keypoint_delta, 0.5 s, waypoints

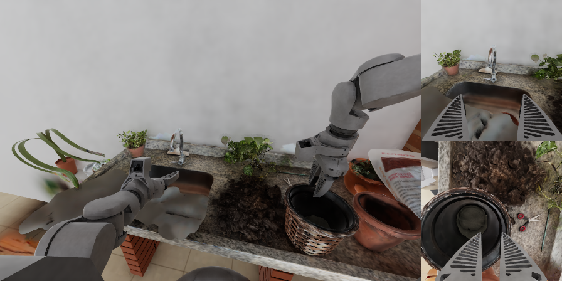R 362 416 444, 10 98 17, 10 -18 98, 38. L -190 422 525, 3 40 92, 100 -1 -2, 119. Base. Camera 608, 0 46 89, 100 -1 0

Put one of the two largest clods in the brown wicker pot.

R470482571529501460454501524 L500500500496500500505500500 B500500500
